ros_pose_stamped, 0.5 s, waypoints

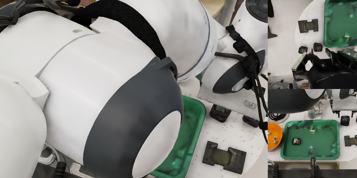R 647 -236 64, -1 1 -100, 0 100 1, 58. Camera 153 -209 954, 44 18 -88, 38 -93 0
pose: {position: {x: 0.6467, y: -0.2359, z: 0.0639}, orientation: {x: -0.002, y: -1.000, z: -0.003, w: 0.003}}
gripper: {position: 0.0577}

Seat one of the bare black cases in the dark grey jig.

pose: {position: {x: 0.6465, y: -0.2363, z: 0.0453}, orientation: {x: -0.005, y: -1.000, z: -0.003, w: 0.000}}
gripper: {position: 0.0579}
